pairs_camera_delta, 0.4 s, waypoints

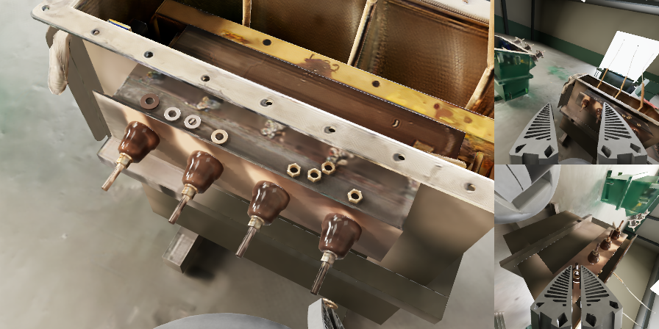R 95 187 638, -12 -52 85, -63 -62 -47, 16. L -289 96 467, 9 -64 77, 95 -19 -26, 119. Camera 1433, 0 -47 -88

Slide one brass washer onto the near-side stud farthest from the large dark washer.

R: position x=-8 y=+1 z=+8 rotation rx=+0.1 ry=-0.2 rz=-0.3 grip=-4 | L: grip=-1
